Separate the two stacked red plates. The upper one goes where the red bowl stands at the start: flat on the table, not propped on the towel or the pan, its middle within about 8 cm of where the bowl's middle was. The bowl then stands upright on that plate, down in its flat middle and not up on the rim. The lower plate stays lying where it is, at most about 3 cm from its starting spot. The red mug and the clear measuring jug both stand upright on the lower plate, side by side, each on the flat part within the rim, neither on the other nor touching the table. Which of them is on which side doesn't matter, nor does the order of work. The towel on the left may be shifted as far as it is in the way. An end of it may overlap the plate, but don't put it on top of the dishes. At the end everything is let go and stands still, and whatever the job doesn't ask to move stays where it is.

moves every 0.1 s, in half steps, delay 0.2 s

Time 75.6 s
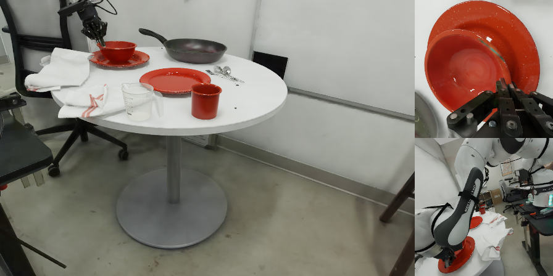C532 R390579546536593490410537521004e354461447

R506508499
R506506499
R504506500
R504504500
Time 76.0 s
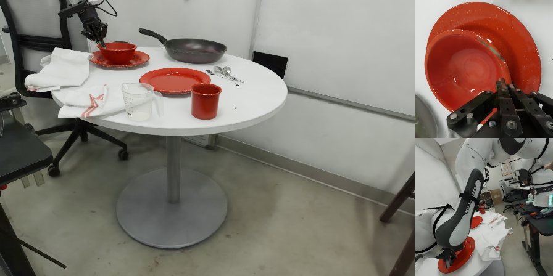C532 R391579546536593490410537522004e354461447

R503504501
hold
hold
R498502496
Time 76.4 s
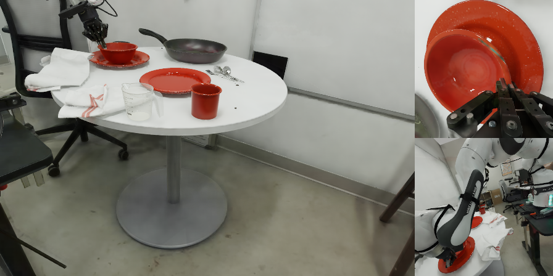C532 R391580546536593491410537523004e354461447

R498502496
R498502496
R498502496
R498502496
R498502496
R498502496
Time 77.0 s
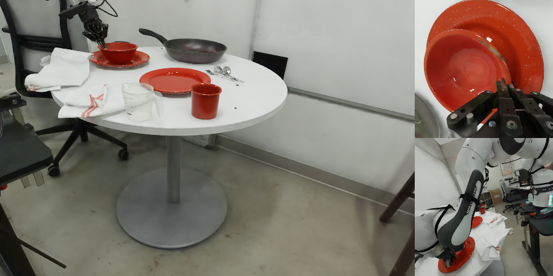C532 R391580546536593491410537523004e354461447

R498502496498500501524
R498502496498500501524
R498502496498500501523
R499496503500500500513
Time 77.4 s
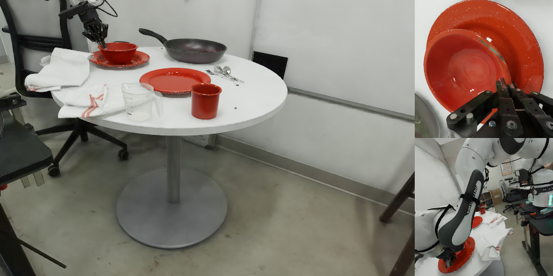C532 R391580545536593491410537523014e354461447

R499492507
R499492507
R499492507
R499494507
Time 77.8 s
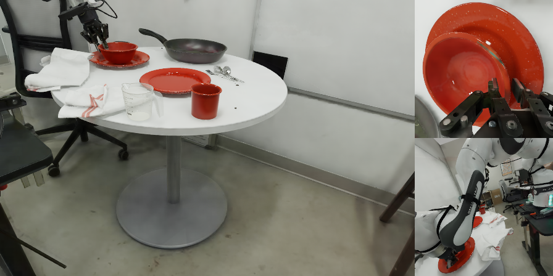C532 R391581545536593491410537523028e354461447

R500496504
R500498504
hold
hold
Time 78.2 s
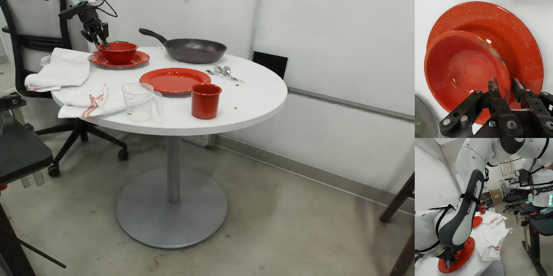C532 R391580545536593491410537523028e354461447

R495488502
R488476503
R476438504
R465404505
R497400488500496504508
R532410470501490513508
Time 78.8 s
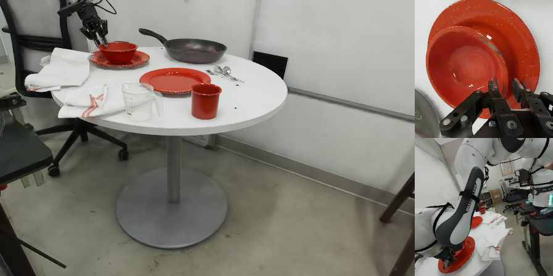C532 R389574548537593493410538523028e353457446

R592448441505482520507
R635482426508476527500
R660504417512472532500
R662512416515470533500
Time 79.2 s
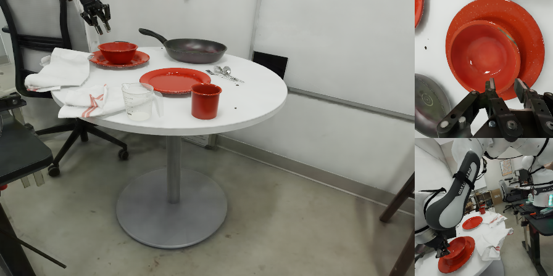C532 R400562547534594498408534518037e359449442

R653510422517468532500
R641504429516468530500
R637500438518468529500
R638500446519468529500
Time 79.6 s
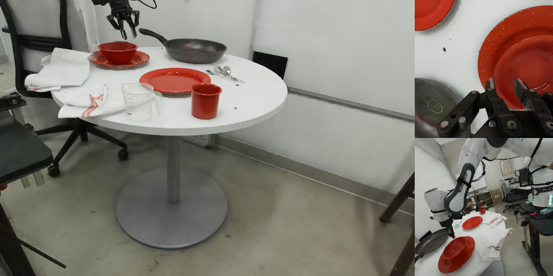C532 R429565535520598508402519507037e378445432

R637508453521468528500
R641518463520470526500
R624540477518476520500
R603558486513482518500
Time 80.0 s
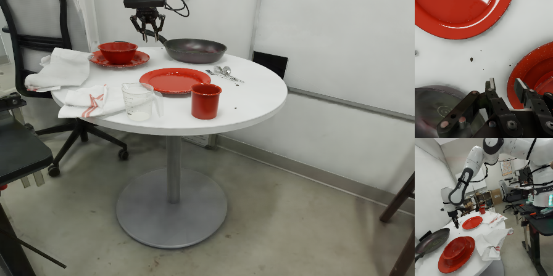C532 R452564523506598518400507493037e393448422

R571570501510488513500
R551572510507490510500
R532558516506494508500
R521542517505496506500
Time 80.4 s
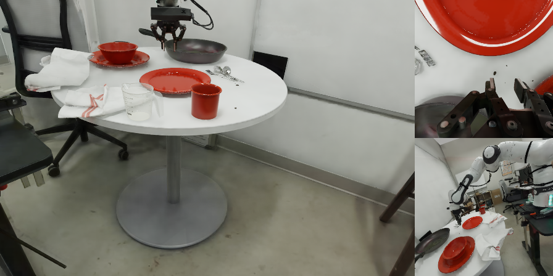C532 R467572518500598522401502487037e402458417

R512524517505496506500
R507510515504498505500
R503502512502498505500
R500500511
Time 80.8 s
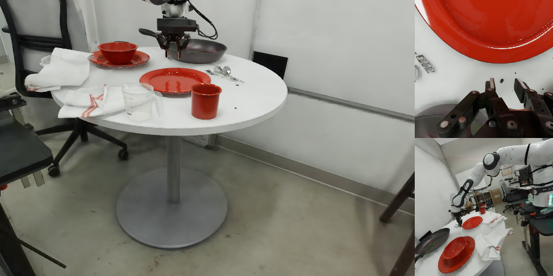C532 R470577519499597523401502486037e404466418

R500500509
R497502508
R499504507
R500504504
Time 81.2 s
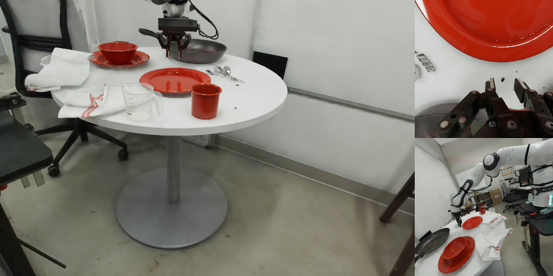C532 R470576520497597523401500486037e404467418

R499504503
hold
hold
hold
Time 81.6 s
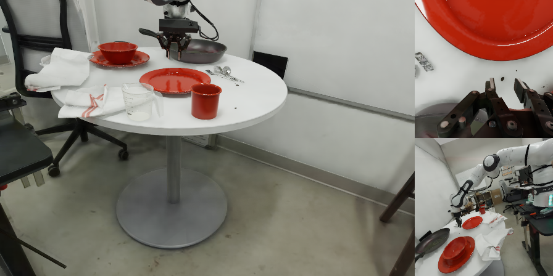C532 R470577520496597524401499486037e404469418

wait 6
R499510498
R500520500
R502544499
R503566503
R507566501
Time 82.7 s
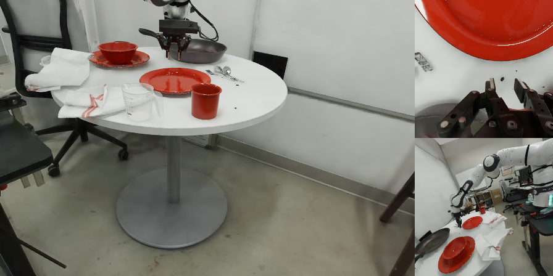C532 R469579520495597523401499485037e404470419

R511560500
R516540491
R519520485502500495500
R521508479504500494500
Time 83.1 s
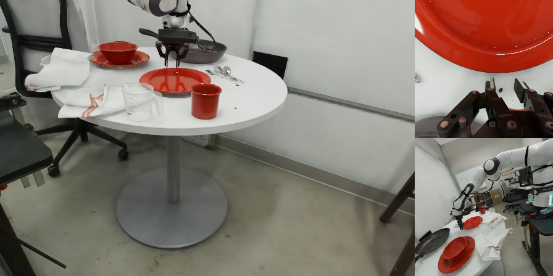C532 R468587519493597522401497485037e404475419

R521502473504500494500
R517504466502500495500
R509504463
R505500463
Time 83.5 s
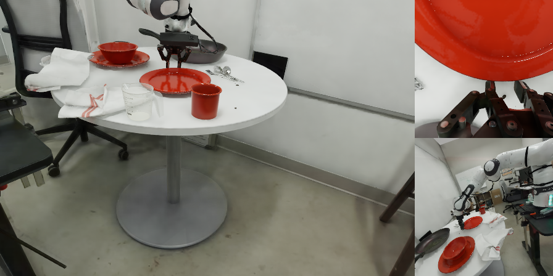C532 R470588516494597523401498485037e405475418

R502496466
R498494472
R497492479
R497492484
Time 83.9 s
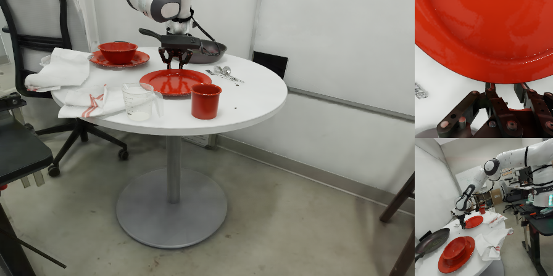C532 R471589513494597523401498485037e406474416

R497494488
R497494488
R499496487
R496498486
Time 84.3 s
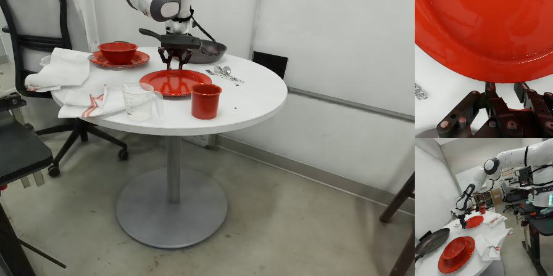C532 R472588513495597524401498485037e407473416

R494502487
R491506491
R493508494
R497506497
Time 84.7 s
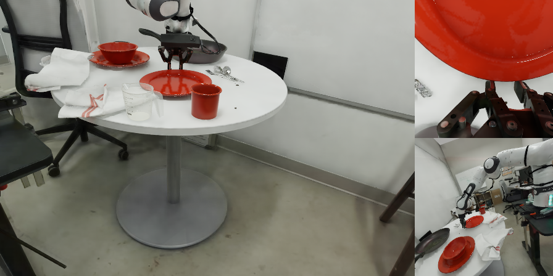C532 R471588511496597524401499485037e407471415

R500504500
hold
R503500503
R503500503
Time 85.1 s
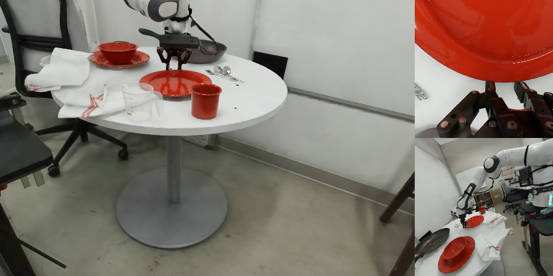C532 R471588511496597523401499485037e407470415

R503500503
R503500503
R503500503
R503500503
R503500503
R503500503
R502486505
R501474506
R502438495
R502408479
R500378447
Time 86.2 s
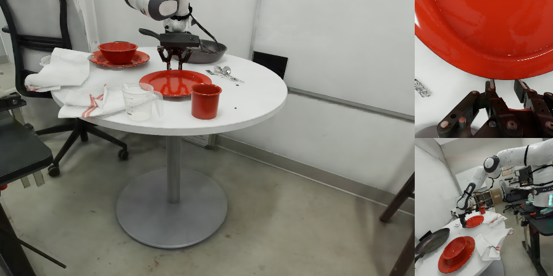C532 R473584512498597524401501484037e407466414

R495362417495502504500
R493380378493502508500
R490406351490500507500
R490450327488498508500
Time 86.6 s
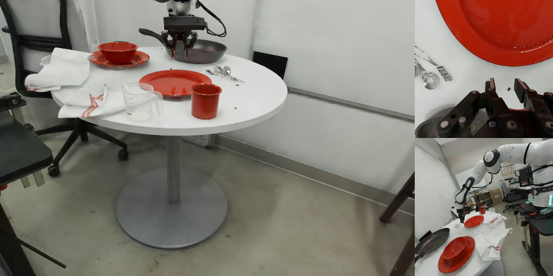C532 R478568506501597524401505486037e407456409

R489482316487496506500
R494502312486494504500
R499508314486494502500
R507508317486492498500
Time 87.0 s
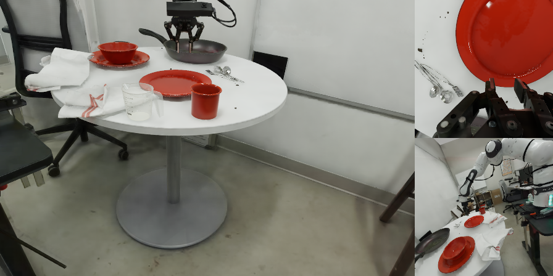C532 R483562477500599516401503486037e407441396

R511506321485492496500
R512504328487492495500
R511502335487494495500
R508500354489494496500
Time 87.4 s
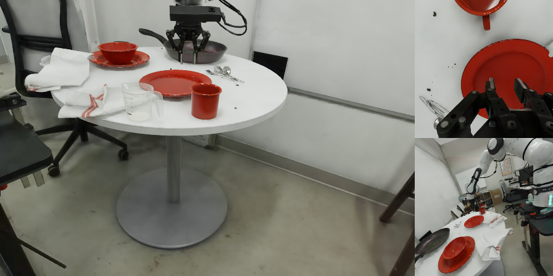C532 R488564452502600509401503485037e407436388

R505500370492494497500
R500500399495492498500
R498500418495492498500
R493500446497494499500
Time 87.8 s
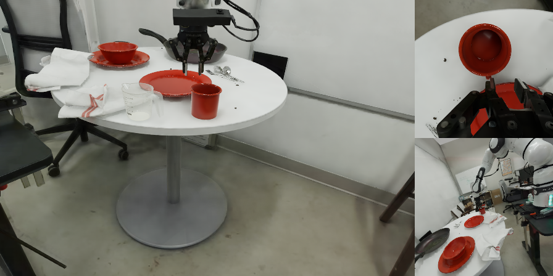C532 R493565428504600502401505484037e406432381

R491500465
R486500484
R485500496
R485500500
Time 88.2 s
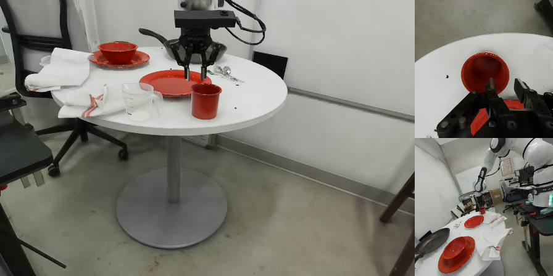C532 R494565422505600501401505484037e406431379

R485498500
R486498502
R486498502
R487498501
R489498500
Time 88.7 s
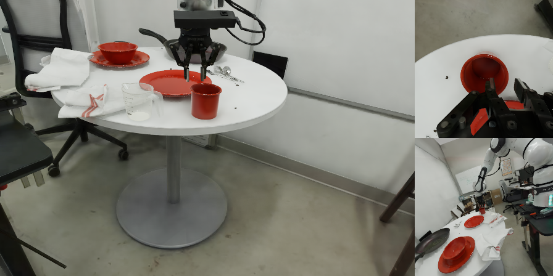C532 R494565422505600501402505483037e405431379

R492498501
R497500503
hold
hold
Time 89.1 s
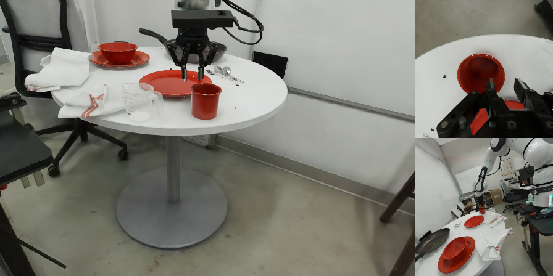C532 R492565422505600501402505481037e405430378

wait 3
R501516502
R501532502
R501554502
R502574504
